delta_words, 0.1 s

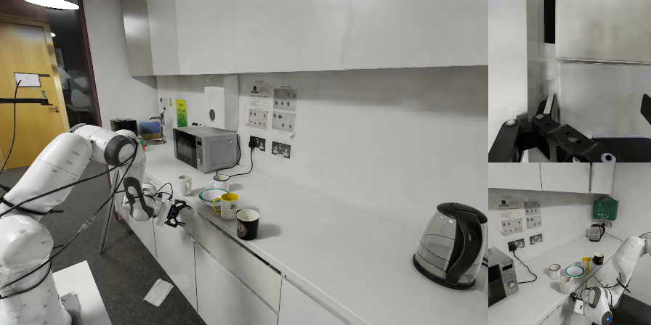R -287 685 1144, 81 46 36, -35 88 -34, 88. Camera 580, 1 31 95, 100 -2 0

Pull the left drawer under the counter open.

R left 8 down 12 near 4 tipleft 2
